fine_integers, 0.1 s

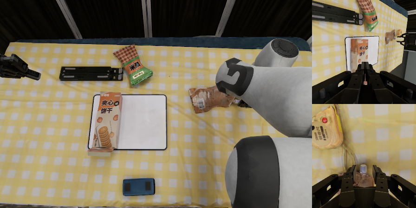R 562 -350 48, 0 1 -100, -99 12 1, 34. L 530 352 258, 1 -70 -71, 2 -71 70, 1. Camera 207 -50 858, 37 3 -93, 4 -100 -2
56247,-35015,4777,-20862,23486,112,3354,53033,35214,25836,23605,305,18,148

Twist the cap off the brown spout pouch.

56499,-34918,3199,-20895,23478,94,2812,53032,35223,25833,23598,307,4,18
